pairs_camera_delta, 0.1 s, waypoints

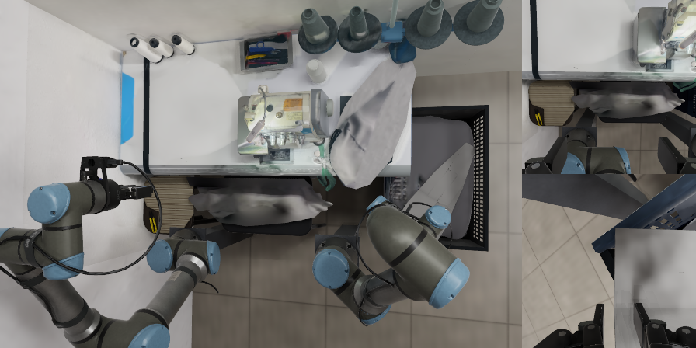R 568 275 1531, 0 44 90, 58 -73 36, 32. L -334 40 1065, 29 -8 96, 96 0 -29, 87. Camera 1655, -28 -3 -96

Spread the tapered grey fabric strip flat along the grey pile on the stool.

R: position x=-1 y=+2 z=+4 rotation rx=-0.1 ry=+0.1 rz=+0.3 grip=+1 | L: position x=+0 y=+0 z=+0 rotation rx=+0.0 ry=-0.1 rz=+0.1
